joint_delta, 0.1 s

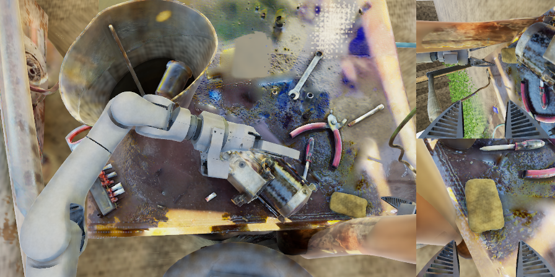R joints -76 -88 17 -105 28 -24 59, 450 -362 43, 24 36 -90, 93 -34 12, 89. L joints -34 45 83 -71 39 -68 4, 536 -48 263, 0 -89 -45, 25 44 -87, 63. Camera 257 89 1132, 32 6 -94, 11 -99 -2

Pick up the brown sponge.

R860572202521402510620501 L500500500500500500500501
